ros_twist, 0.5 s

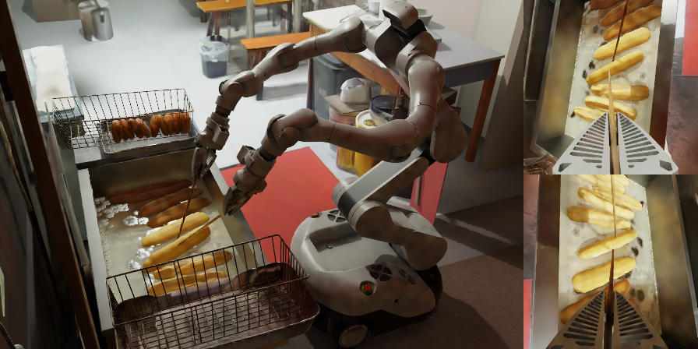R 718 -107 44, 50 23 -84, 87 -7 50, 12. L 695 215 109, 47 -16 -87, -88 -14 -46, 12. Base. Camera 1060 1521 1173, -28 -77 -56, -94 34 0

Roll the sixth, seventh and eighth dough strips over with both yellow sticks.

right_twist: {linear: {x: -0.016, y: -0.031, z: 0.112}, angular: {x: -0.07, y: 0.06, z: -0.09}}
right_gripper: {position: 0.000}
left_twist: {linear: {x: -0.005, y: 0.054, z: 0.048}, angular: {x: 0.01, y: 0.00, z: 0.00}}
left_gripper: {position: 0.000}
cmd_vel: {linear: {x: 0.000, y: 0.000}, angular: {z: 0.000}}
